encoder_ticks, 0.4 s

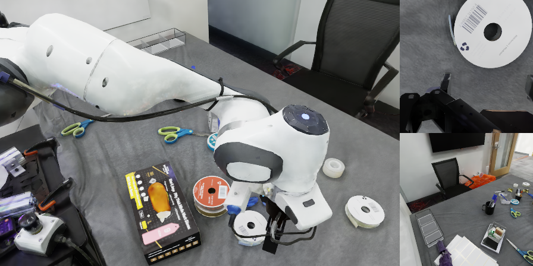R joints -43 71 -4 -50 4 121 12, 555 -552 29, -1 0 -100, 87 50 0, 88. Camera 264 -724 629, 40 63 -67, 82 -57 -6
1562,2859,2001,1482,2098,3427,2187,88

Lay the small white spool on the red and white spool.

1562,2896,2001,1512,2098,3433,2189,88
